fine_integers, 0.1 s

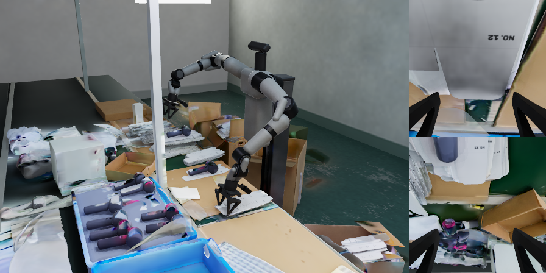R 410 -347 244, 34 3 -94, -11 99 0, 77. L 365 430 35, 28 3 -96, -14 99 -1, 76. Camera 928 1691 869, -33 -88 -34, -94 35 0
41039,-34708,24446,-1501,27924,215,7692,36536,42976,3478,-2058,28536,101,7583

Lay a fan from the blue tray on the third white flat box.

41038,-34696,24446,-1521,27920,201,7757,37126,42340,7502,-2008,28372,216,7790
